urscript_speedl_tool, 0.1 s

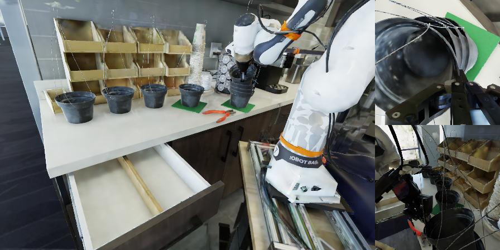R 315 211 970, 31 77 56, -7 61 -79, 2. Camera 396, 4 47 88, 100 -9 0

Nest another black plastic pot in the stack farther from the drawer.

speedl(in_tool([-0.012, -0.014, 0.001, -0.36, -0.02, 0.19]), a=5)
rq_move(255)
